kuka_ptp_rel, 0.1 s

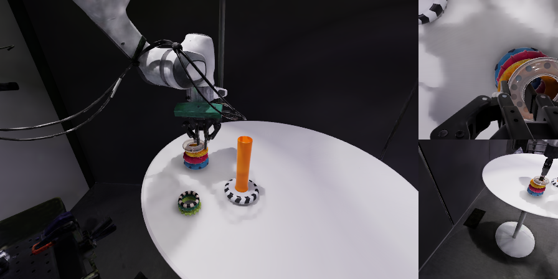R joints -17 27 20 -109 -12 135 -27, 627 14 93, -1 0 -100, -60 80 0, 24. Camera 252 -417 428, 60 64 -48, 72 -69 -2

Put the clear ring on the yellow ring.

GRIP(0.0)
